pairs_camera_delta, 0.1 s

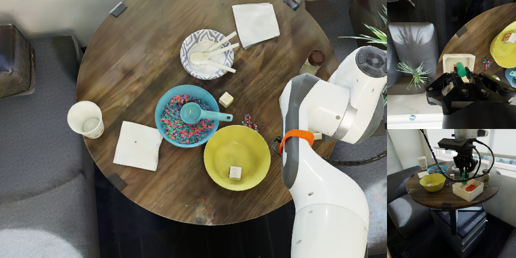R 326 -33 1169, 0 26 96, -99 10 -3, 29. Camera 1255, 0 -25 -97

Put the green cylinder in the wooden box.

position x=-2 y=+3 z=+11 rotation rx=+0.1 ry=+0.0 rz=+0.0 grip=-28
